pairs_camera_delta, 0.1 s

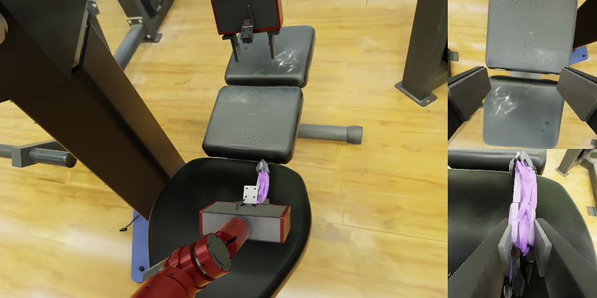R 73 121 734, 31 -9 95, 95 1 -31, 20. L 76 -237 861, 21 77 61, -94 -1 34, 77. Camera 689, -27 -55 -79

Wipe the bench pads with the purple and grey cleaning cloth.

R: position x=+9 y=+2 z=-3 rotation rx=-0.4 ry=+0.4 rz=+0.0 grip=-20 | L: rotation rx=+0.1 ry=+0.0 rz=+0.0 grip=+1
